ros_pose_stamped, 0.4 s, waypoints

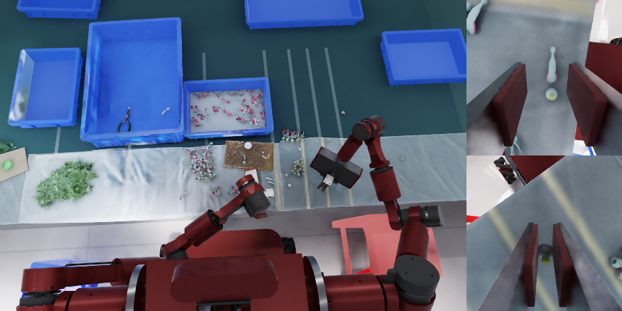R 355 -364 56, -36 25 -90, 56 83 0, 10. L 319 -136 43, 3 -25 -97, -99 -11 0, 30. Camera 53 -10 1284, 34 -2 -94, -5 -100 1
right_pose: {position: {x: 0.3547, y: -0.3638, z: 0.0563}, orientation: {x: -0.288, y: -0.931, z: -0.067, w: 0.215}}
right_gripper: {position: 0.0104}
left_pose: {position: {x: 0.3194, y: -0.1361, z: 0.0434}, orientation: {x: 0.740, y: -0.660, z: 0.096, w: 0.085}}
left_gripper: {position: 0.0297}

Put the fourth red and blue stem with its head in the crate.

right_pose: {position: {x: 0.3657, y: -0.3298, z: 0.1123}, orientation: {x: -0.434, y: -0.845, z: -0.169, w: 0.262}}
right_gripper: {position: 0.0000}
left_pose: {position: {x: 0.3190, y: -0.1376, z: 0.0472}, orientation: {x: 0.739, y: -0.661, z: 0.096, w: 0.085}}
left_gripper: {position: 0.0296}
